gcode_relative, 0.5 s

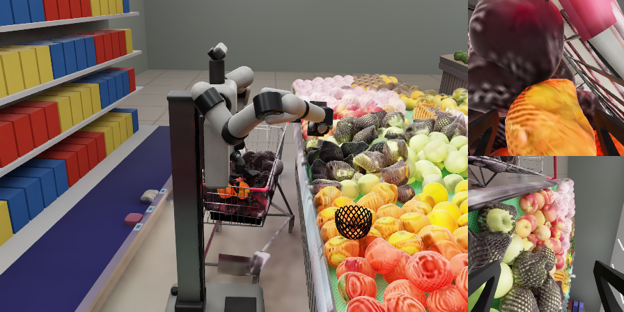R 420 50 158, 2 96 -28, 6 28 96, 89. L 132 402 -313, 16 -9 -98, -71 -70 -5, 88. Base. Camera 148 -1679 628, -3 94 -34, 100 3 0

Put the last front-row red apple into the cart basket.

T1 G91 G1 X0.0 Y0.0 Z0.0 A0.0 B0.0 C0.0 S89.9
T2 G91 G1 X-7.4 Y-5.9 Z21.8 A-0.3 B0.9 C0.0 S90.0
